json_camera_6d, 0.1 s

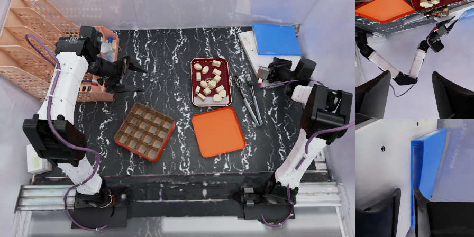R 427 -253 999, -39 -64 66, 2 -73 -69, 19. L -120 -125 746, 68 23 70, 16 -97 16, 61. Camera 894, -1 -34 -94
{"right": {"position": [0.427, -0.253, 0.999], "rotation": [-0.919, 0.258, -0.298, 0.019, -0.726, -0.687], "gripper": 0.019}, "left": {"position": [-0.120, -0.125, 0.746], "rotation": [-0.716, 0.002, 0.698, 0.156, -0.974, 0.163], "gripper": 0.061}}

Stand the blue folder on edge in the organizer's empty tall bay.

{"right": {"position": [0.425, -0.258, 0.994], "rotation": [-0.916, 0.272, -0.297, 0.015, -0.714, -0.700], "gripper": 0.019}, "left": {"position": [-0.120, -0.125, 0.746], "rotation": [-0.716, 0.002, 0.698, 0.156, -0.974, 0.163], "gripper": 0.060}}
